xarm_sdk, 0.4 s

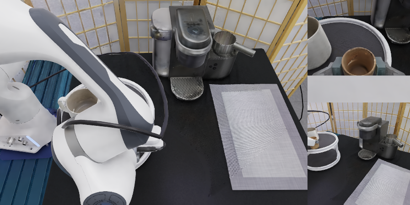R 345 -112 226, 3 83 -55, 100 -4 0, 54. Camera 408 -444 785, 3 58 -81, 100 -5 0
arm.set_servo_cartesian([345.3, -111.7, 226.5, 179.9, -56.5, 88.0])
arm.set_gripper_position(619)

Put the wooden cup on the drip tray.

arm.set_servo_cartesian([346.3, -109.9, 252.3, 180.2, -56.0, 87.7])
arm.set_gripper_position(571)
